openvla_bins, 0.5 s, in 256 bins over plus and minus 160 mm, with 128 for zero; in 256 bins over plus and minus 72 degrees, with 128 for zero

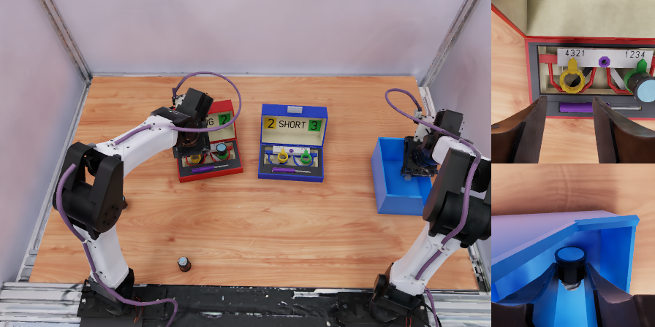R 456 21 1053, 5 7 100, 99 11 -6, 26. L -145 -34 1039, -8 2 100, 98 -16 9, 45. Camera 942, -2 -53 -85

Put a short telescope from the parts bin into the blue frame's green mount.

113 111 60 126 124 125 37 128 128 128 128 128 128 126
